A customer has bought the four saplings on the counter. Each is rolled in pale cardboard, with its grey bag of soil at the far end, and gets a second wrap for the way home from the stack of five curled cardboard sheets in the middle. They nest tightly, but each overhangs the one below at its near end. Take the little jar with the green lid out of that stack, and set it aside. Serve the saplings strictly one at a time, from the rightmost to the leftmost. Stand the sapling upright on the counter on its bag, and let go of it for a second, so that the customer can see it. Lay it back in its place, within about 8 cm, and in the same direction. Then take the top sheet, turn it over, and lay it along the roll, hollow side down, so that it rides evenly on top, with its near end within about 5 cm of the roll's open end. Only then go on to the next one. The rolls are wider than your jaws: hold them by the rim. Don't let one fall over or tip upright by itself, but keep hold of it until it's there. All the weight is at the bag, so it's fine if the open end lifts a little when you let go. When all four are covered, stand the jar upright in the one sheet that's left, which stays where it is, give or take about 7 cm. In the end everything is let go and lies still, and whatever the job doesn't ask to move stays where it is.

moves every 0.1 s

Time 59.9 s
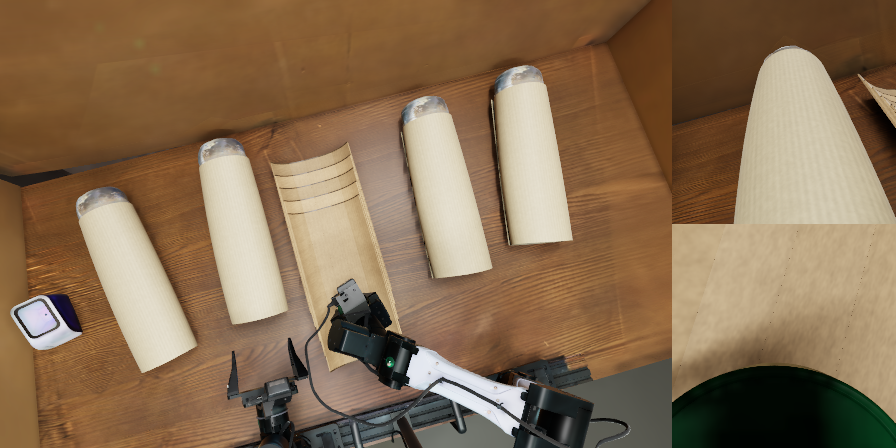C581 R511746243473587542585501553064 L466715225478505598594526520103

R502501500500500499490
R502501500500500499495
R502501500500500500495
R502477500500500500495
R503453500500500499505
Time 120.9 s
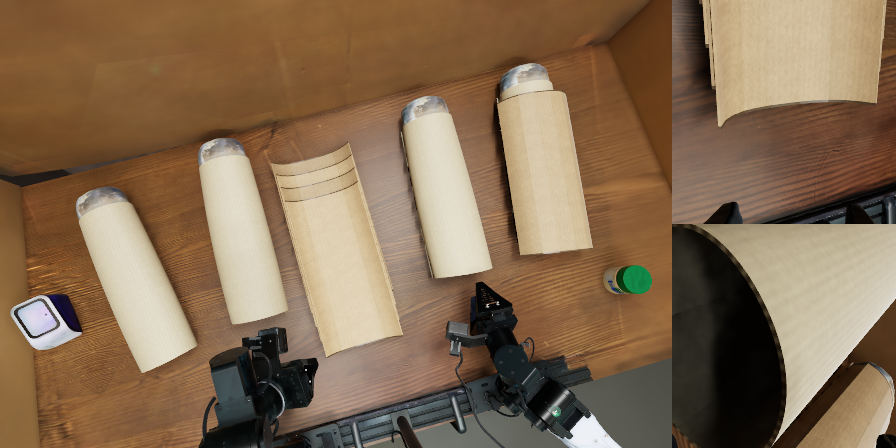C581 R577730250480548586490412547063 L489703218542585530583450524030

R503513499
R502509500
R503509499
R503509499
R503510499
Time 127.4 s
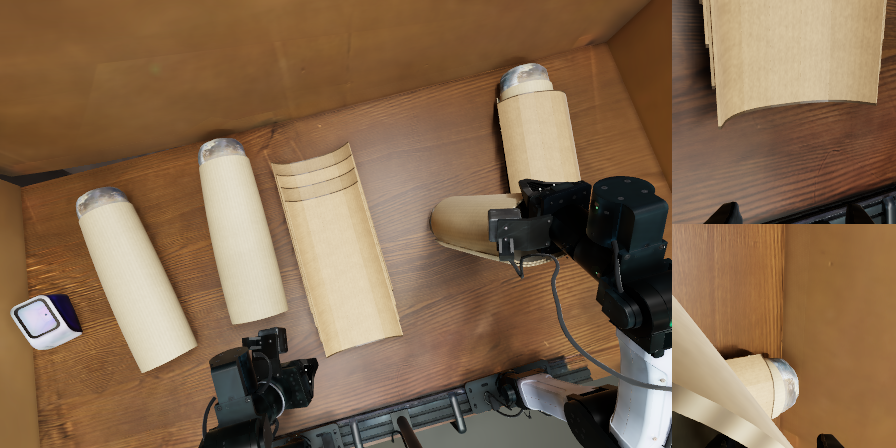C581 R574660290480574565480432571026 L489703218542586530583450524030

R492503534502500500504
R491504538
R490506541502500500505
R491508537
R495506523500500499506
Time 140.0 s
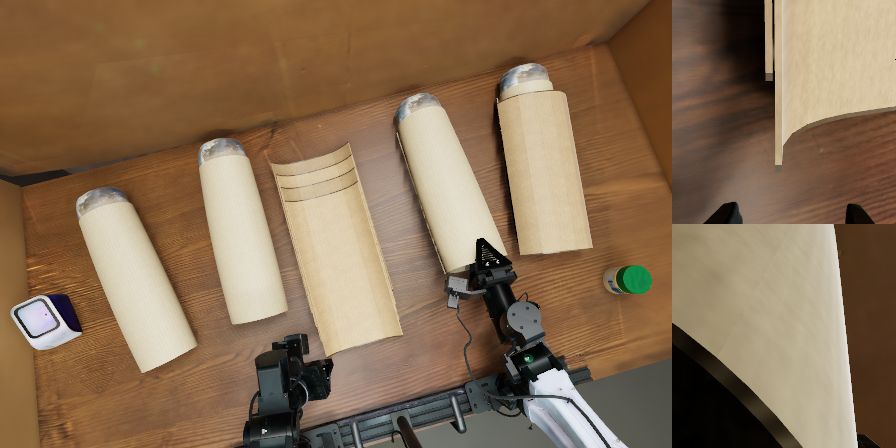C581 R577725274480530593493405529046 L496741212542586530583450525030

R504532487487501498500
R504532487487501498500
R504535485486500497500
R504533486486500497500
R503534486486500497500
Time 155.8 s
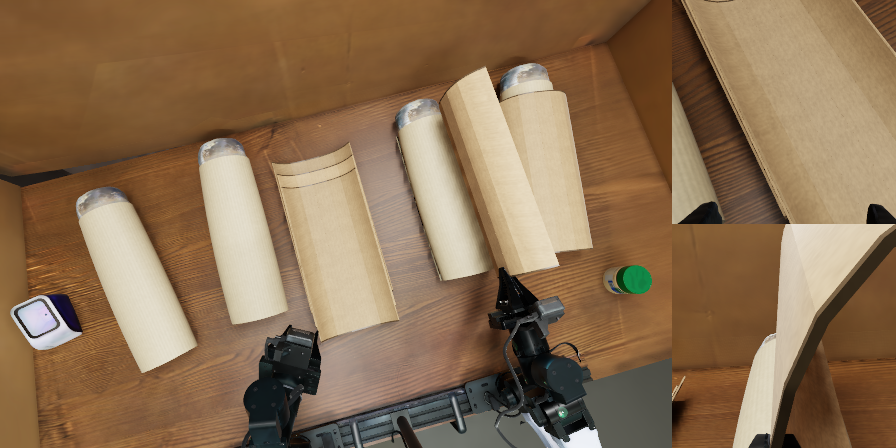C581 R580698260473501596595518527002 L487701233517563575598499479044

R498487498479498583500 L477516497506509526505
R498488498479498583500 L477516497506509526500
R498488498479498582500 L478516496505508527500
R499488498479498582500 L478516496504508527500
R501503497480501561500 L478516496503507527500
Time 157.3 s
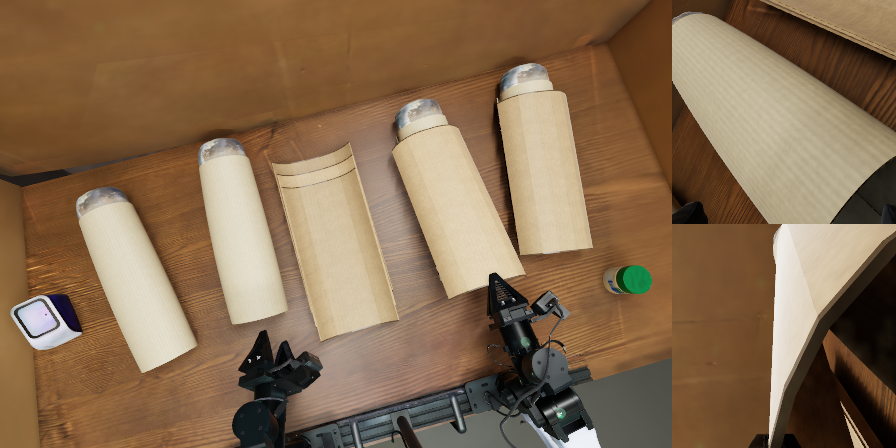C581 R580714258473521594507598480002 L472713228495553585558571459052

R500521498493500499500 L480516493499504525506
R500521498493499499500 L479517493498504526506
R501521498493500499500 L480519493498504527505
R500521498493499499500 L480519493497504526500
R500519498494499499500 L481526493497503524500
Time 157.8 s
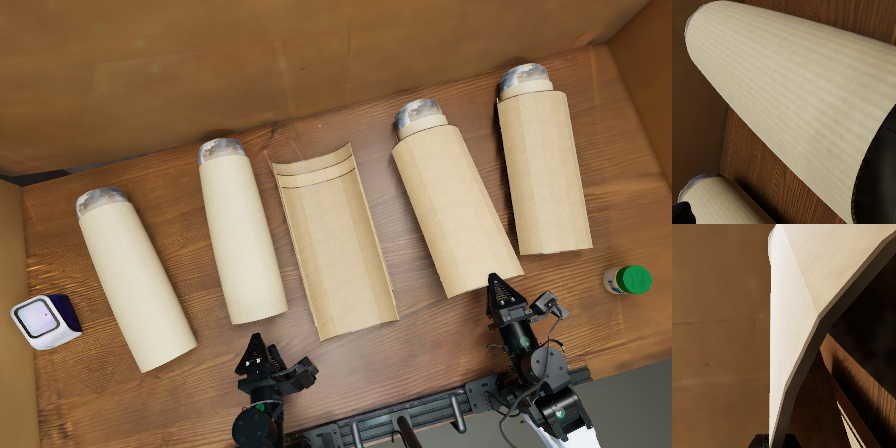C581 R580716258473522594507598479003 L466719226485548586530585457060

R500515498495499499500 L483529495496502520500
R500511498496499499500 L488526495496501514500
R500508499 L490523496496499509500
R500506499 L491519498498498506500
R499504499 L491520498498497504500
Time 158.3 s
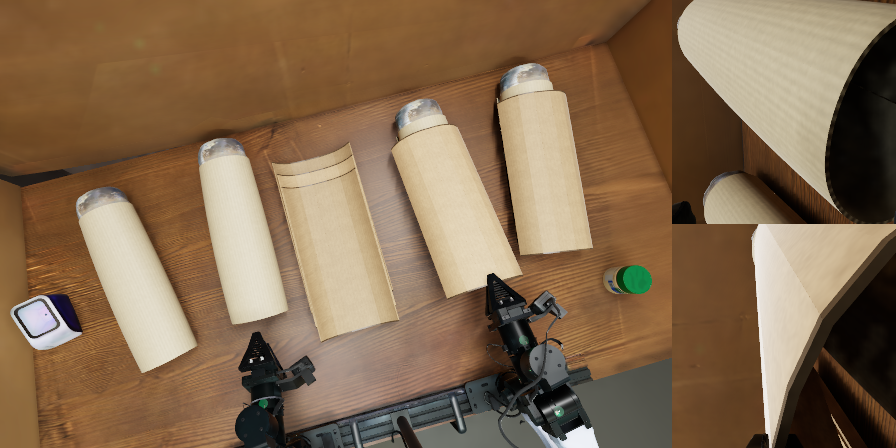C581 R581718257473525593507597476003 L463727226481546587514589456060

R499503499 L492519497497497503500
R499502500 L492518497497497502500
L492517497497497501500
L492518497497496501500
L494518497497497500500
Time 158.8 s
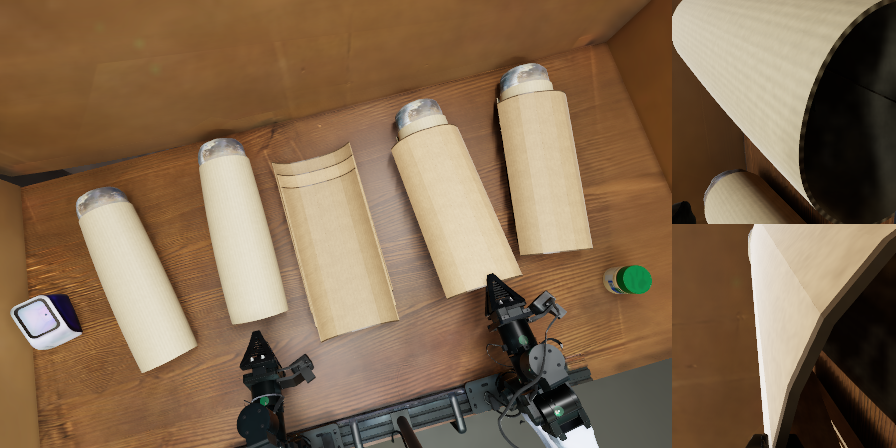C581 R581718257473526593507597475004 L462731226480545587511589456060

L494517497497497500500
L494513497497497500500
L495511497497497499500
L495509497497497499500
L495509497497497499500
L495508497497497499500
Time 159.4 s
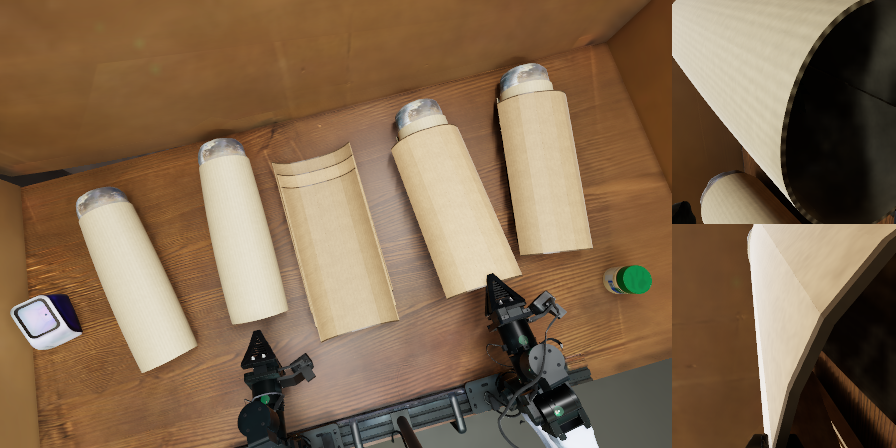C581 R581719257473526593507597475004 L462733226479546586510589455060

L495508497498496499500
L496507498498497499500
L496504498
L497501499
hold
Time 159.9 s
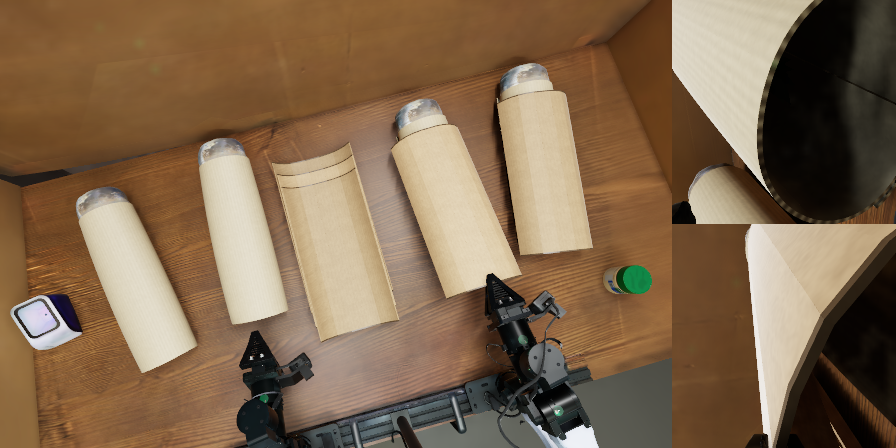C581 R581719257473526593508597475004 L461734226478548585511588453060

hold
R500499500501500500504
R500499500500500500514
R500499500500500500509
R501489501504501501500
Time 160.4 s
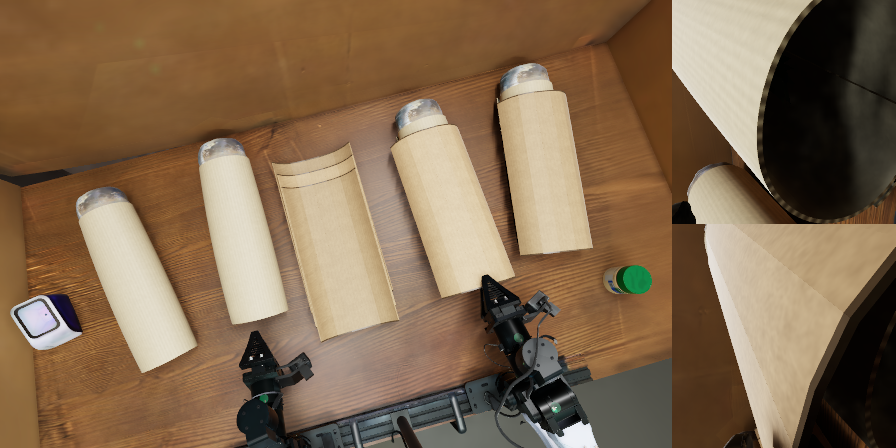C581 R580725256471534590511594468014 L461734226477548585511588454060

R502478503508502503500
R503478503508503503500
R503482503506503502500
R504486502504503501500
R502498503499502499506
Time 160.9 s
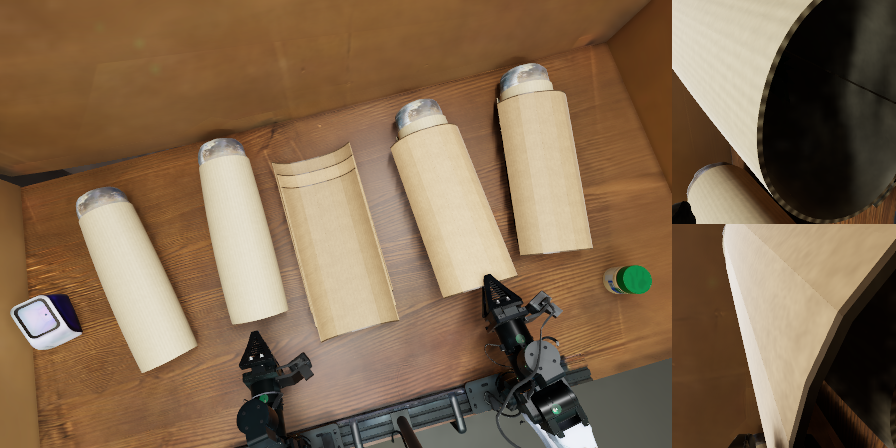C581 R580722257472530591509595471014 L461734226477548585512588454060

R501509503495501498506
R500520503490501497510
R500527503488500496507
R499528503487500497514
R499528503487500497511
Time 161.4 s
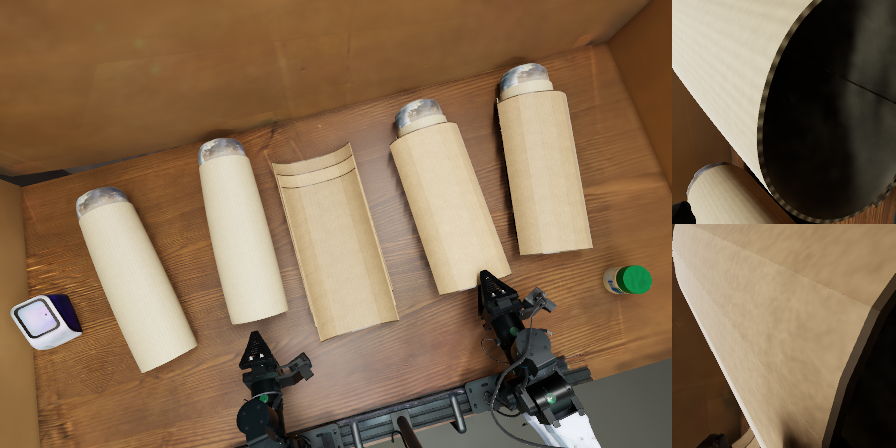C581 R580730258475543587513590459033 L461734226477548585512588454060

R498527503488499498525
R497523504489499498520
R497516502492499499528
R498509500495499500519
R498500500499499501509
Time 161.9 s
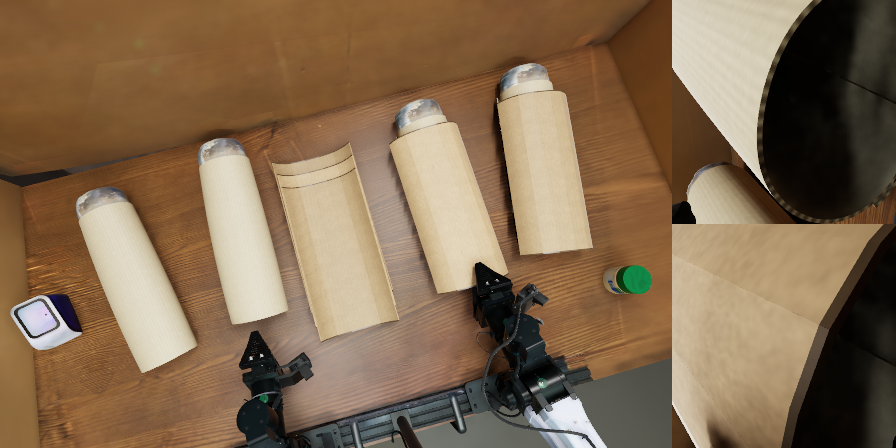C581 R580737259477553582516585450073 L461734226477548585512588454060

R498499500
R498499500
R498499500
R501497491
R504496481
R506493475502499502500
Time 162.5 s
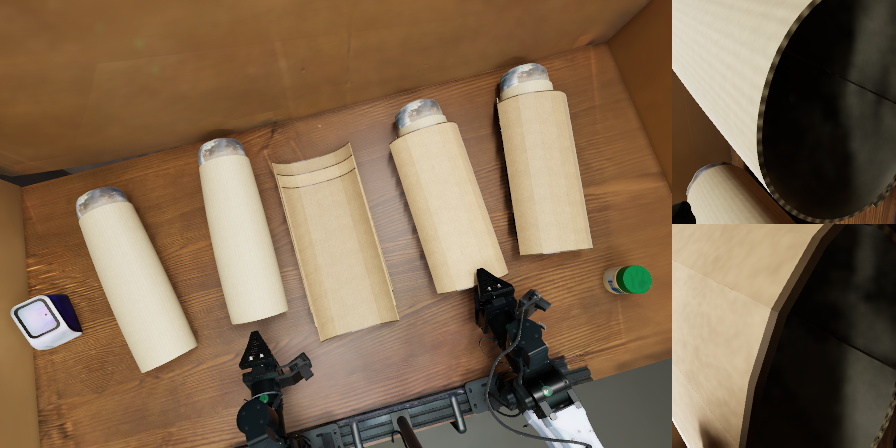C581 R582737255476554581516584448073 L461735226477548585512588454060

R506491475504500502500
R504473484
R503452495
R502433502503502500500
R502436501
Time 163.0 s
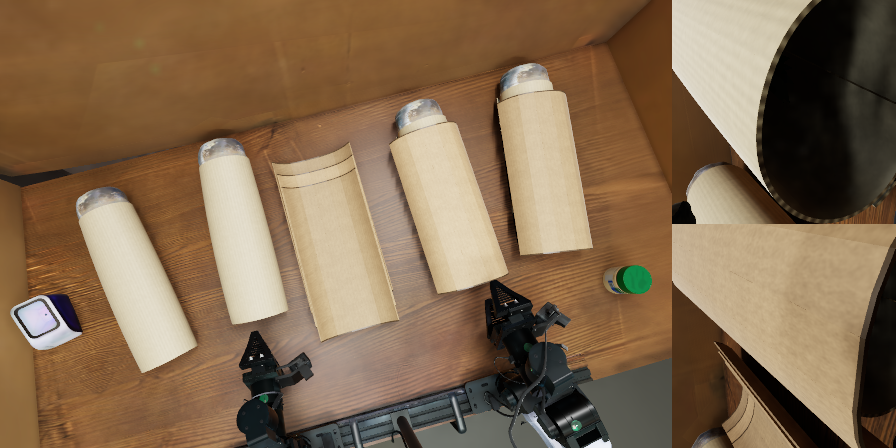C581 R582722250473550583514587452073 L461735226477548585512588454060

R503463501499502498500
R503486501499502498500
R504504500497502497500
R504507500497502497500
R504505500498501497500
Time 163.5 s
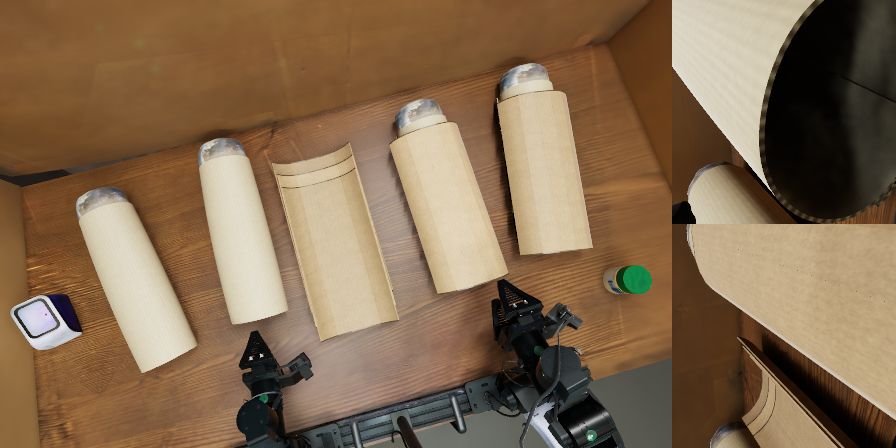C581 R582712250473549583514587453073 L461734226477548585511588454060

R504505500498501497500
R503504500
R502502500
hold
hold
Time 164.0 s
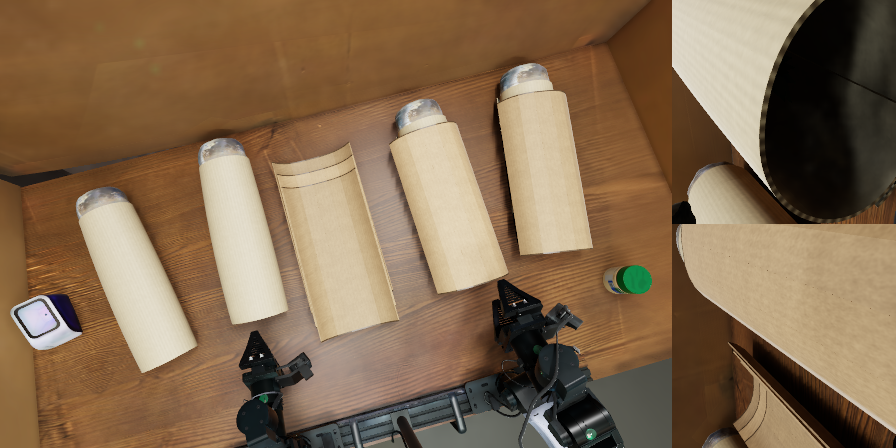C581 R583713249475551582514586451073 L461734226477548585511588454060

hold
hold
hold
L498502509502500500500
L496503518504500501500
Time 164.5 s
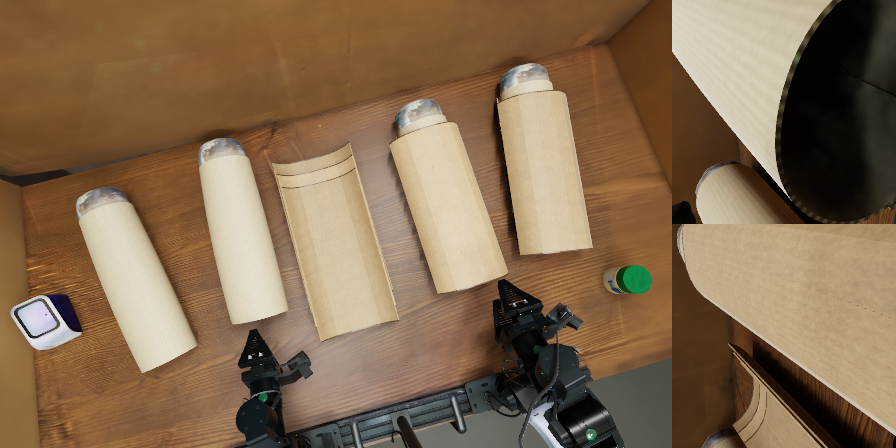C581 R583713250475551582515586451073 L460732228477544587510590457060

L496509522503500500500
L497517519501500499500
L498519519501500499500
L498521518501499500500
L499522516500499499500
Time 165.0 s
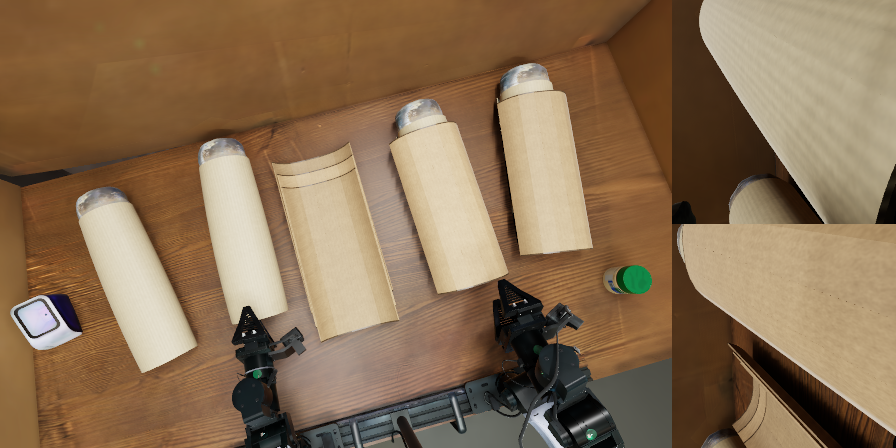C581 R583713250475551582515586451073 L456733240476536590508593465060

L499522515499499499500
L499501513504499500476
L499481513508500502476
L498462516513500503473
L498455518515500504484
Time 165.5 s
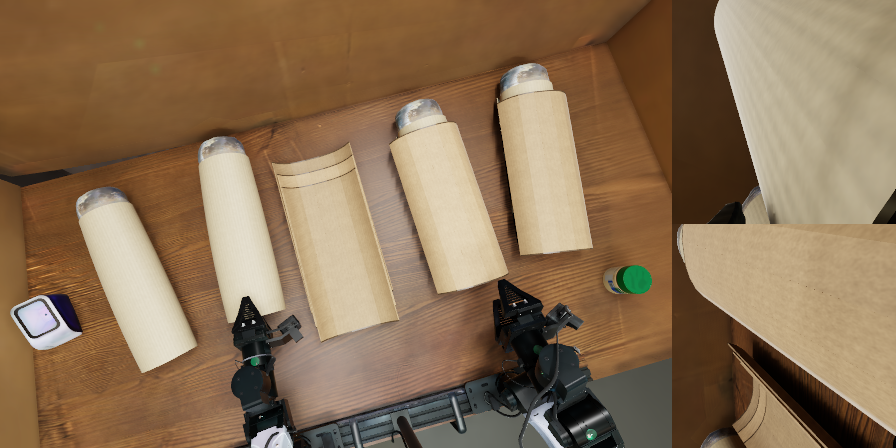C581 R583713250475551582515586451073 L454730247475528593507596472024

L498454519515500504482
L498456518515500504489
L500471511510500502485
L502487505505500501490
L503498501501500500495
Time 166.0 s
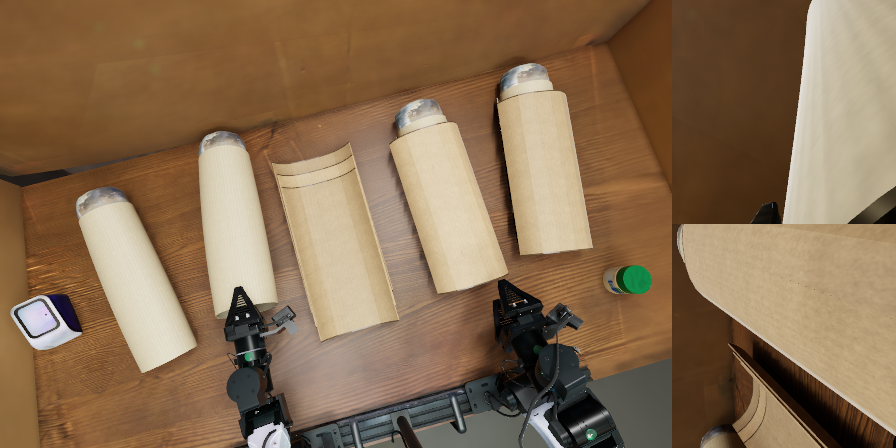C581 R583713250475551582515586451073 L453717252475514596503599486005

L503498501501500500495
L503498501501500500495
L505476496494500498495
L506454490487499496495
L508437479484499495495
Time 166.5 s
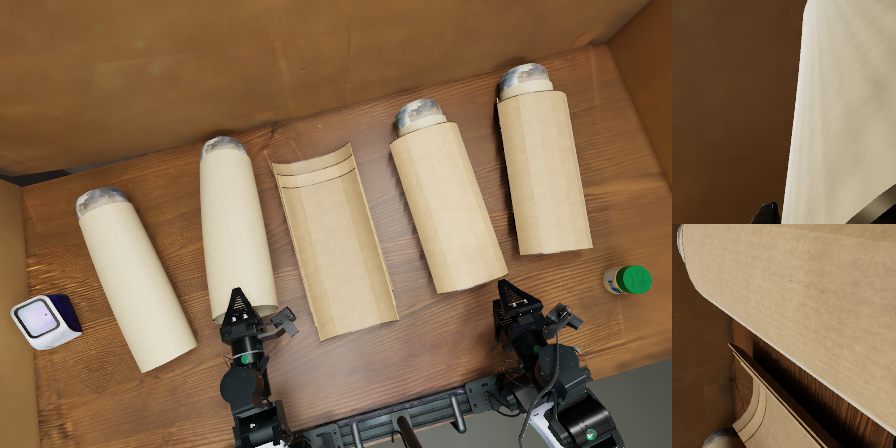C581 R583713250475551582515586451073 L454710251475524594505597477006

L508440474483499495495
L509444469483499495495
L511448464483499496495
L514454457484499496495
L515458453485499496495
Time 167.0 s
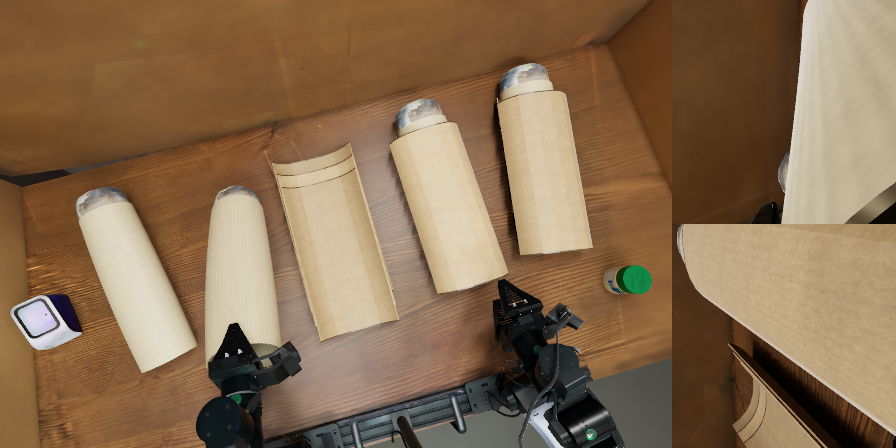C581 R583713250475551582515586451073 L460685233478555580515583447006

L513467456488499497495
L511474462491499498495
L509479469494499499495
L510481468495500499495
L510482465495500499495
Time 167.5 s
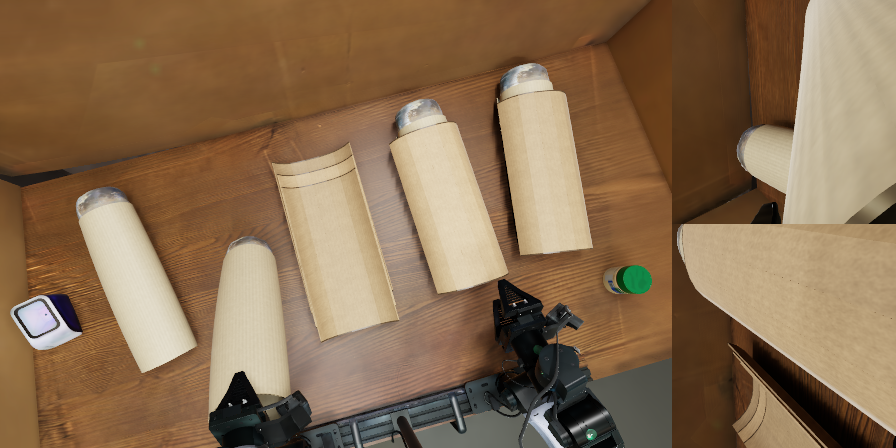C581 R583713250475551582515586451073 L465676216480568571518573435005

L508486473497500499495
L508487473498500499495
L509489470497500499495
L508491476
L505494488
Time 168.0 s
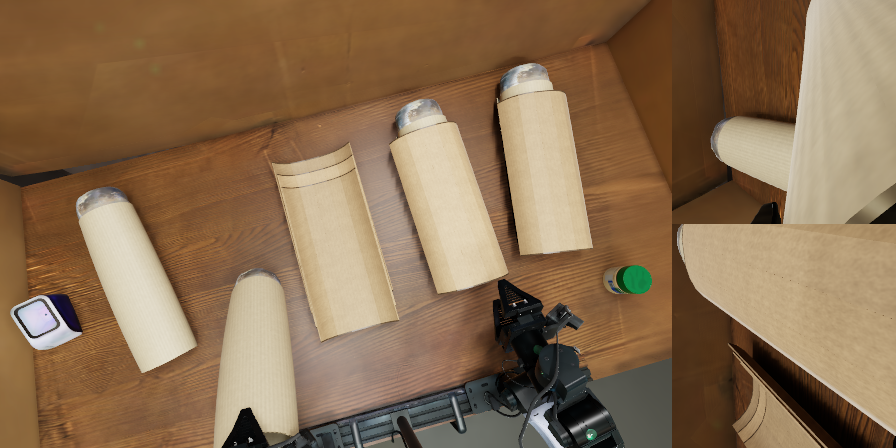C581 R583713250476551582515586451073 L468672205481573566520569430005

L501496498502500501514
L500495501
L496491515501500500500
L492489528499500500489
L492493529498500499489
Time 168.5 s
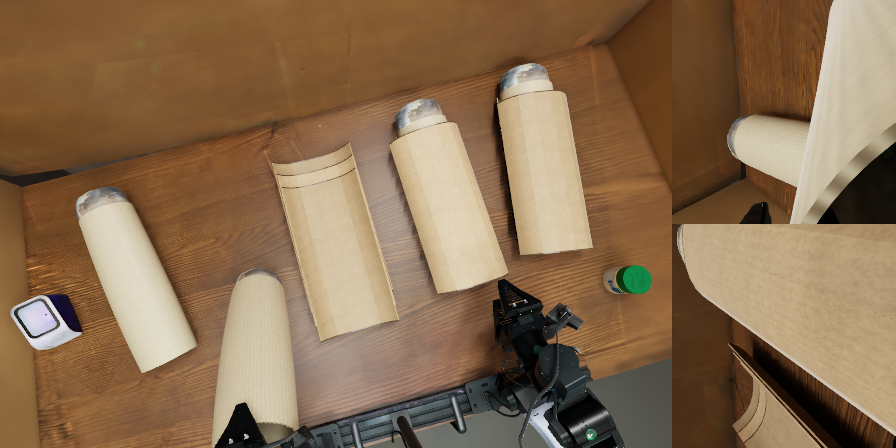C581 R583713250476551582515586451073 L467668209481571568519571432010

L491496533497500499500
L491496536
L491496538
L489496542498499500504
L488497543
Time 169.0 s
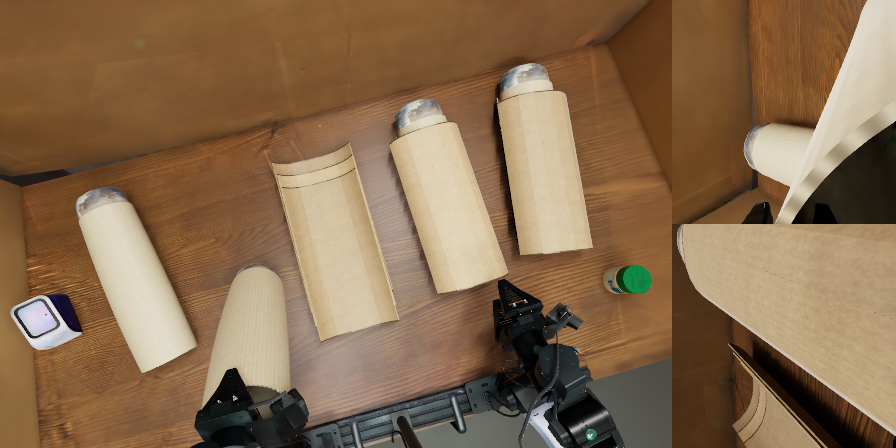C581 R583713250476551582515586451073 L464663223482572567520570431011

L488498543
L489500540499500500505
L490502540
L490503539
L490501539
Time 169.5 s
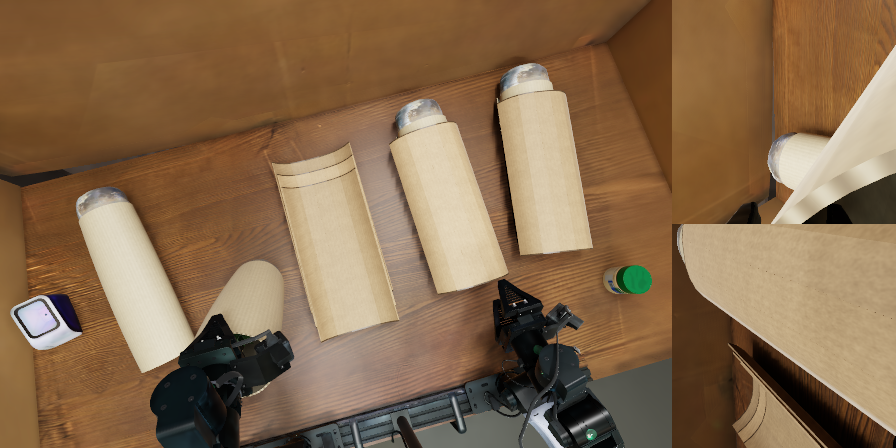C581 R583713250476551582515586451073 L459661241481572567520569431018

L490502541
L491503538
L490505539500500501507
L489506541500500501506
L492507533
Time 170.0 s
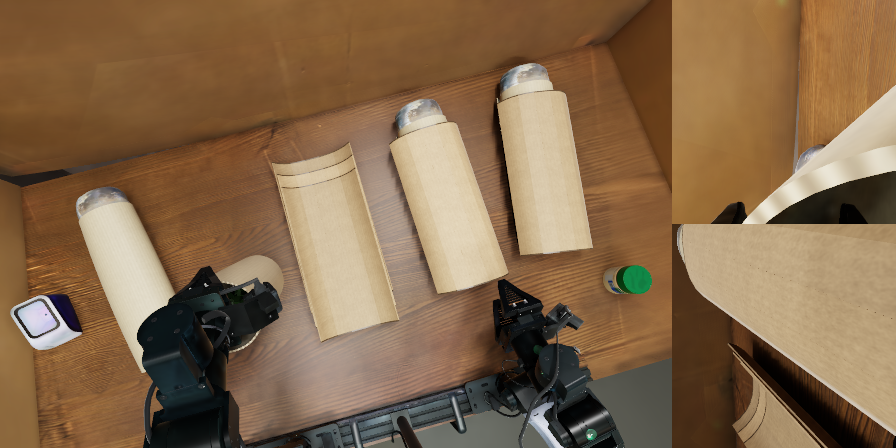C581 R583713250476551582515586451073 L455661256481571568520570432026

L492508530
L492507532
L491510534499500500506
L491514533498500500506
L494512521498500500508
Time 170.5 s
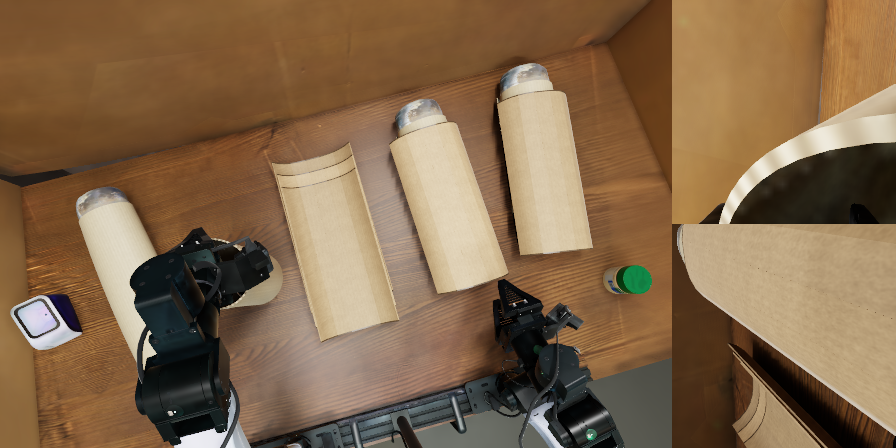C581 R583713249476551582515586451073 L451662271481570569520571433033

L497509510498500500505
L499505502498500500515
L499503501498500500513
L501492496501500501506
L502482491505500502500
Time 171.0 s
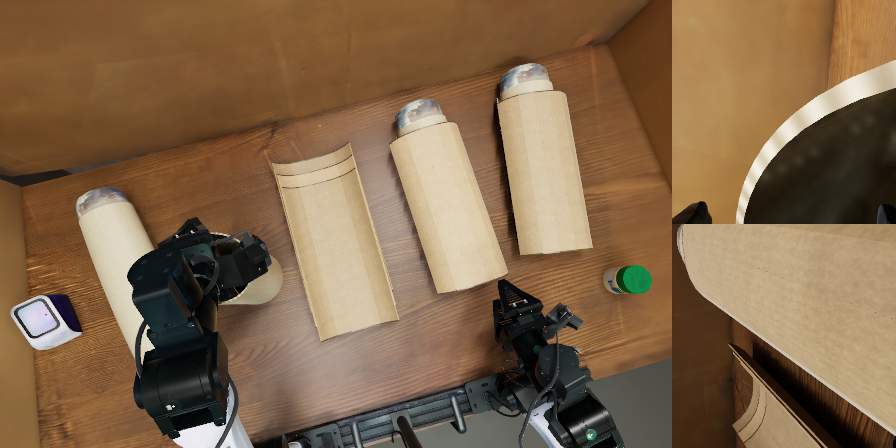C581 R583713249476551582515586451073 L451661272480569570520573434049

L504473486508500503500
L505465481510500504500
L505472482508500503500
L504484489504500502500
L502497496
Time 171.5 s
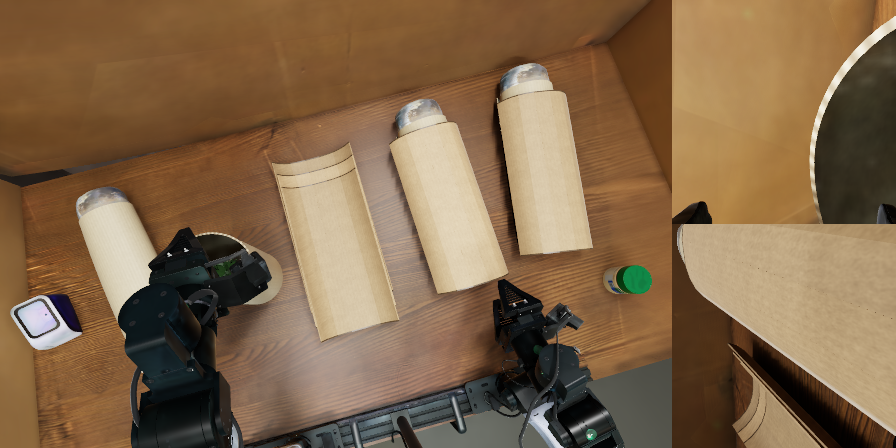C581 R583713249476551582515586451073 L452650267478560577517580442050

L501503500
L501504500
L501504500
L501504500
L500504500
L500504500
L500504500
L500502499
hold
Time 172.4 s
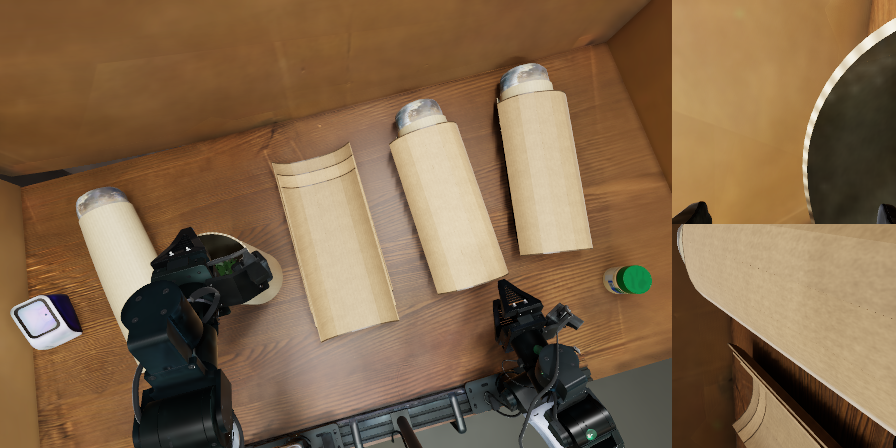C581 R583713249476551582515586451073 L452651267478561576517579441050

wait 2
L499508507498501500500
L497516514496501500500
L496524518494501499500
L495531521493501499500
L495532518493501498500
L496529514493501498500
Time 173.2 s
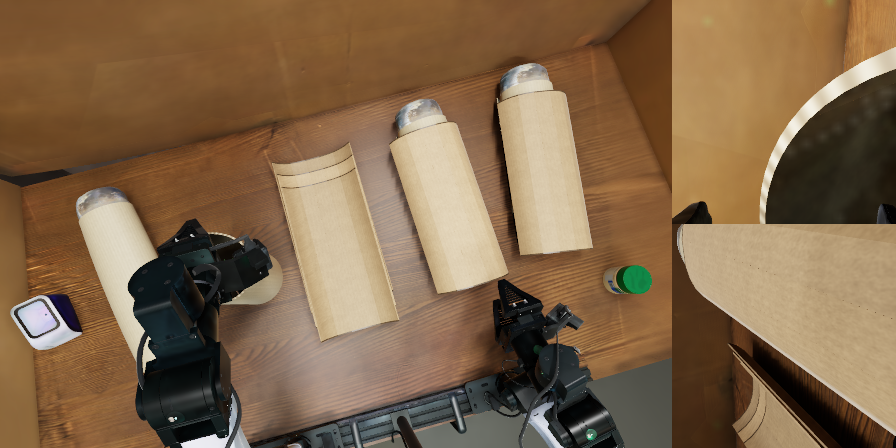C581 R583713249476551582515586451073 L451659271479567572518575436050

L499520504496500499500
L501513496
L505506483
L506505472
L507504465498500501477
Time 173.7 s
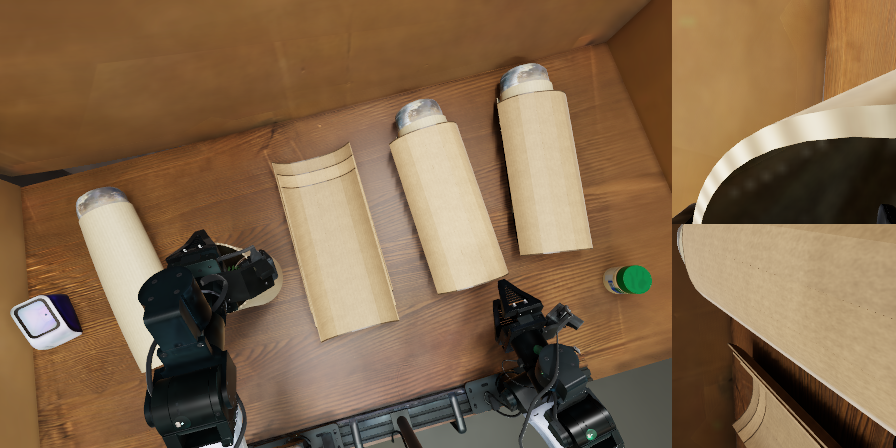C581 R583713249476551582515586451073 L453662266481568571519574435044

L508504462498500501477
L506505473498500501489
L506506474497500500490
L508507471497500500492
L509508466497500499493
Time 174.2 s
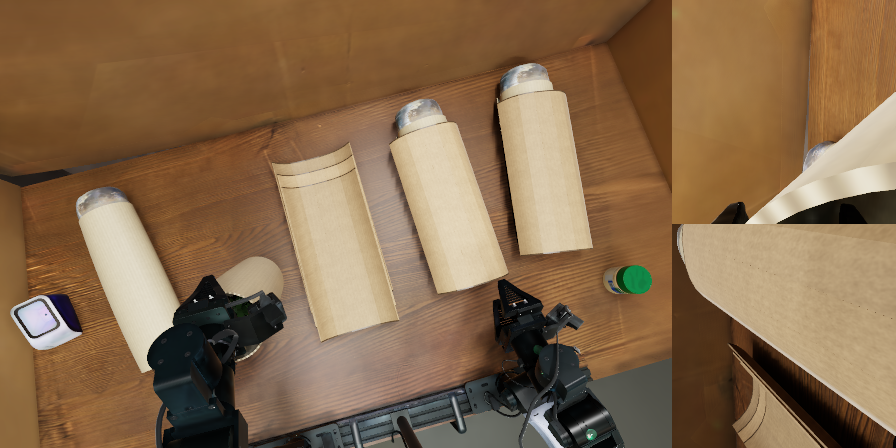C581 R583713249476551582515586451073 L457661251479567571518574436025

L510510464497500499488
L511511465496501499490
L511512466496501499492
L510513469497500499489
L510515468497500499491
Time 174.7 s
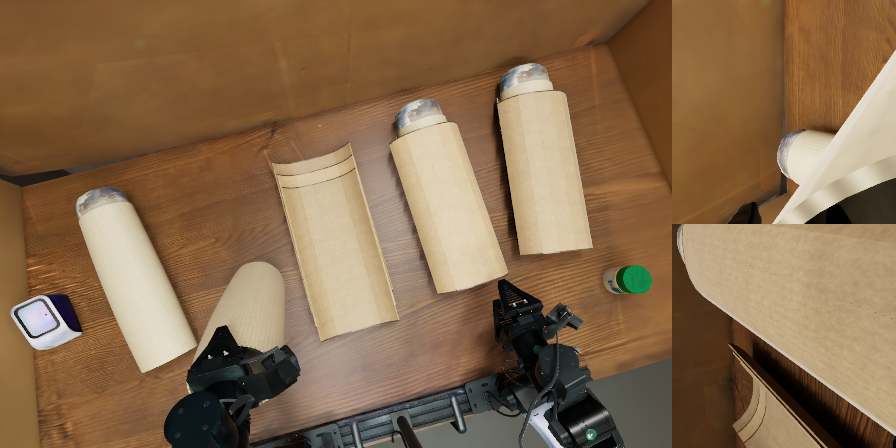C581 R583713249476551582515586451073 L462662233480568571518573435017

L509515468497500499492
L508516469497500499492
L509517469497500499493
L509516470497500499495
L508516471498499499489
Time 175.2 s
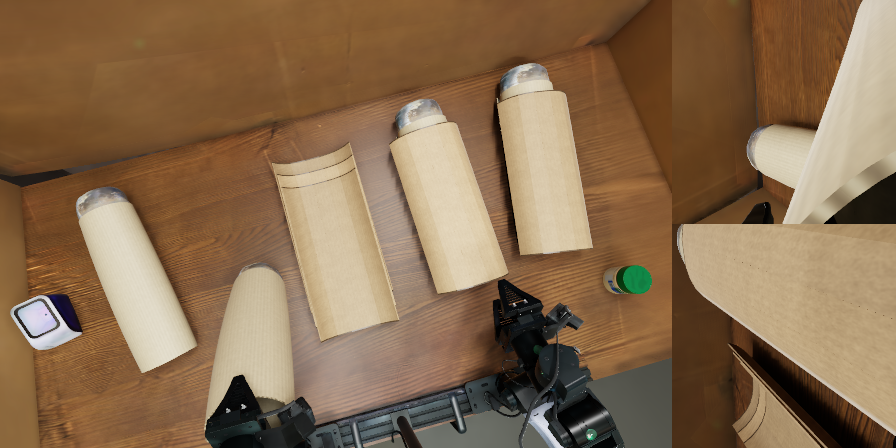C581 R583713249476551582515586451073 L467667216481570569517572432009

L508517470499499499490
L507515472500498499493
L504500483501498500493
L500486494502498500494
L498474501504498501494
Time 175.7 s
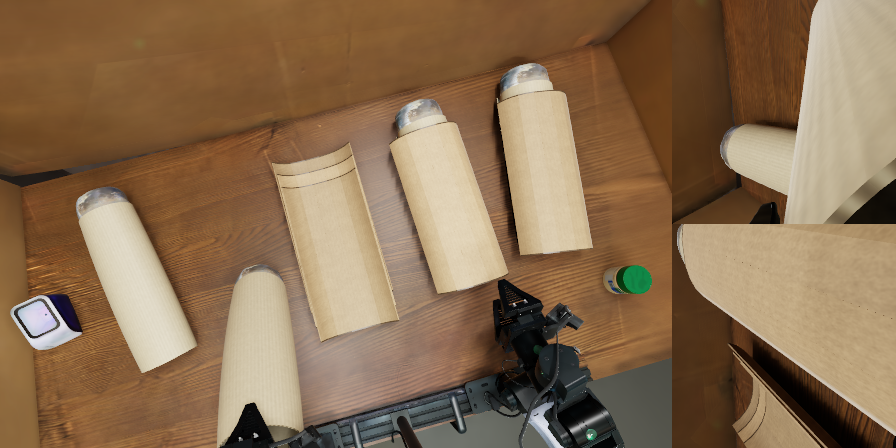C581 R583713249476551582515586451073 L470671207482572567518569430006

L498465501506498501494
L498460501509498502495
L498454501512498502495
L497458502513498502495
L497463504515498503494
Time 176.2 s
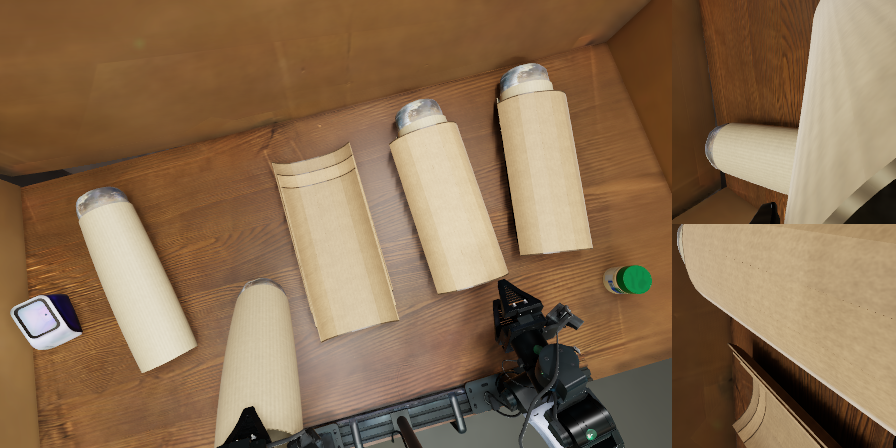C581 R583713249476551582515586451073 L470668206483578561518563425006

L497466503516498503494
L497466502516498503494
L497466502516498503494
L497466502516498503494
L497469502515498502494
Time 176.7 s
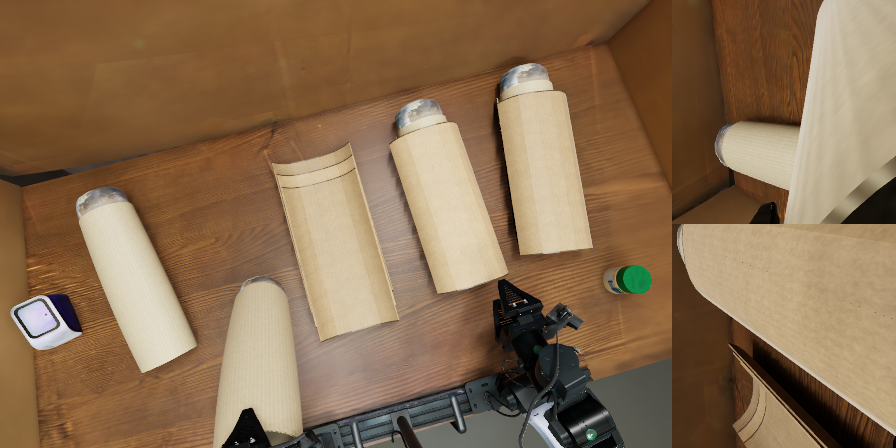C581 R583713249476551582515586451073 L470665207483575564518567428006

L497475502512498502494
L499484500508499501494
L499493499504499501494
hold
L499502500
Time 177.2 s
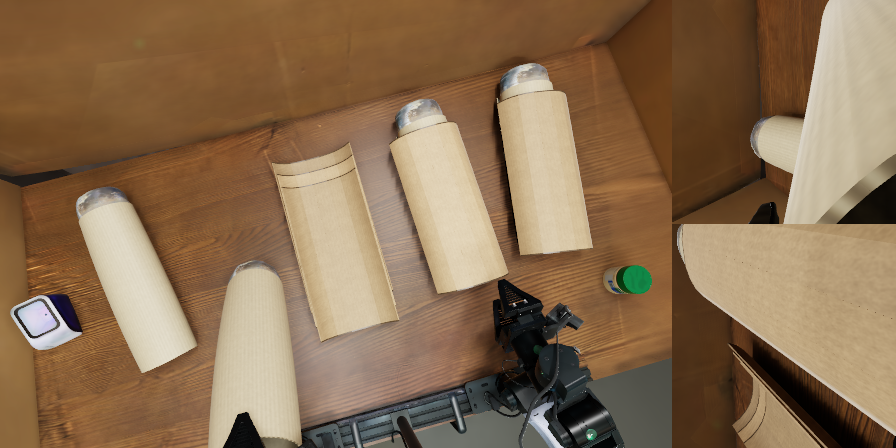C581 R583713249476551582515586451073 L470659207481568571518574435006

L499502501
L499502501
L500502501
L501502501
L501502501
L500502501
L500502501
L501502501
L497502516501500500494
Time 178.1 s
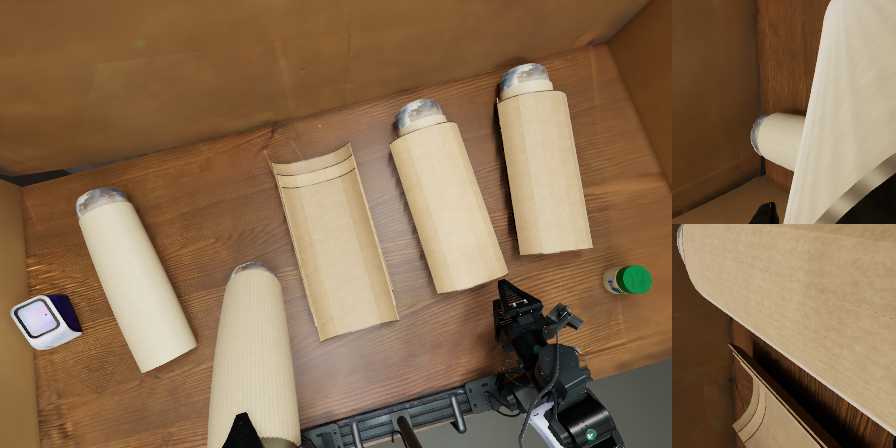C581 R583713249476551582515586451073 L470659207480567571518574435007

L493503530503500501494
L492506533
L490507537502501501493
L490508537503502501493
L492508532502502501493
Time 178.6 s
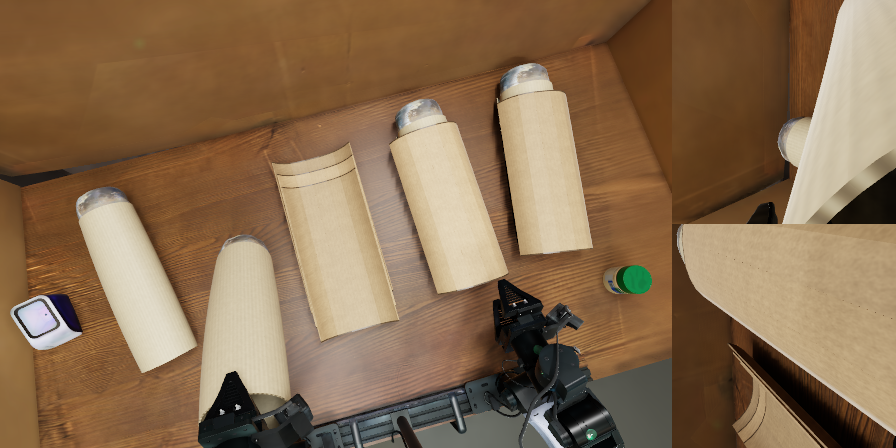C581 R583713249476551582515586451073 L465660222477562575517579441008

R494502499499495497500 L493510533502503501493
R487503499497489494500 L494511535502503501493
R484503498497487492500 L494511532502503500493
R480502497497483491494 L493512533504503501493
R478502496497481490494 L493513533505503501493
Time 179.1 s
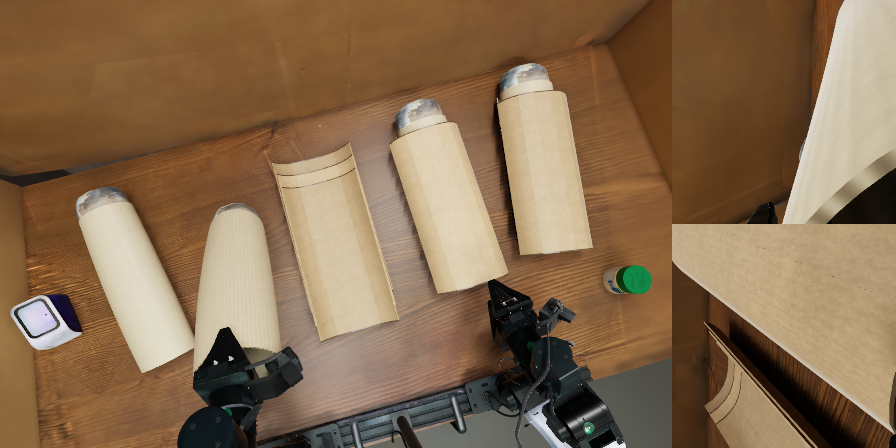C581 R579714249471557577527582450069 L461664237477558578516581444007

R481501496497483491500 L495511527504503501493
R479502495497482491495 L494513528505503501493
R478502494498480491495 L494517528506503501493
R481501495498483493500 L496515523505503501493
R480502494498481492500 L496516523506503502493
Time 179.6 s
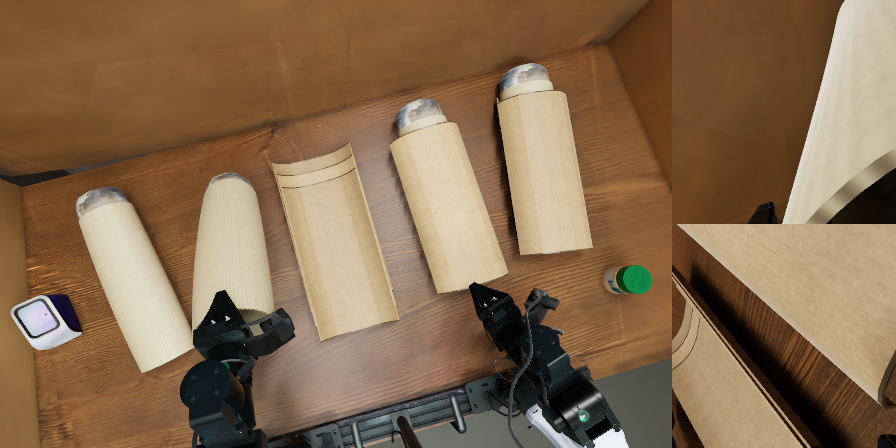C581 R572716249463564567545575452064 L457672250476552582514585449007

R477502493498478491500 L496519523507503502493
R480501494499482493500 L497513518506503502493
R479502492499480493494 L498511515506503501493
R477502491499478493494 L498513514507503501493
R473503490498475492491 L498514514507503502493
